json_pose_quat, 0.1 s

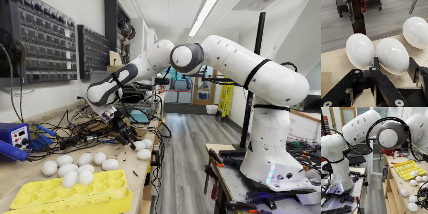R 510 -147 30, -72 21 -66, 28 96 -1, 46. Camera 368 566 383, 5 -98 -21, -100 -6 5
{"arm": {"position": [0.510, -0.147, 0.030], "rotation": [0.410, -0.134, -0.901, -0.054], "gripper": 0.046}}

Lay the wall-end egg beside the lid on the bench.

{"arm": {"position": [0.515, -0.137, 0.025], "rotation": [0.420, -0.125, -0.897, -0.061], "gripper": 0.013}}
